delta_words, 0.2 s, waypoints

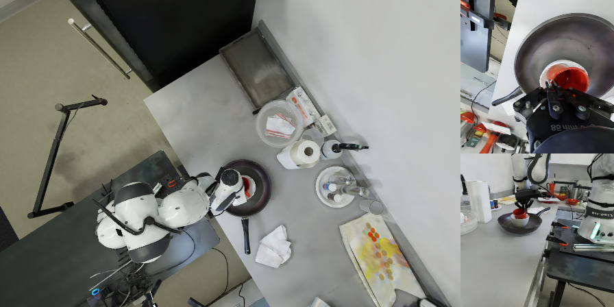R 50 1318 -107, 12 96 -24, 45 17 88, 5. Camera 1433, 1 100 7, 100 -1 0

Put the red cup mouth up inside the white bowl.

R down 11 away 5 tipaway 2 tipright 1 close 5
